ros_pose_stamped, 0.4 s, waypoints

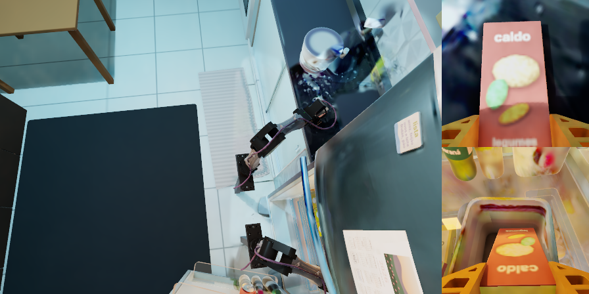R 391 -360 78, 83 -10 -55, -11 -99 0, 42. L 388 416 43, 56 31 -77, 48 -88 0, 46. Camera -166 -89 1248, 4 31 -95, 99 -11 0
right_pose: {position: {x: 0.3911, y: -0.3603, z: 0.0784}, orientation: {x: 0.879, y: -0.050, z: 0.473, w: 0.027}}
right_gripper: {position: 0.0415}
left_pose: {position: {x: 0.3876, y: 0.4159, z: 0.0429}, orientation: {x: -0.910, y: -0.234, z: -0.331, w: 0.085}}
left_gripper: {position: 0.0465}

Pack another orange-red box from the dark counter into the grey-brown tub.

right_pose: {position: {x: 0.3914, y: -0.3594, z: 0.0784}, orientation: {x: 0.881, y: -0.046, z: 0.469, w: 0.024}}
right_gripper: {position: 0.0592}
left_pose: {position: {x: 0.3749, y: 0.3866, z: 0.0733}, orientation: {x: -0.934, y: -0.112, z: -0.339, w: 0.030}}
left_gripper: {position: 0.0355}
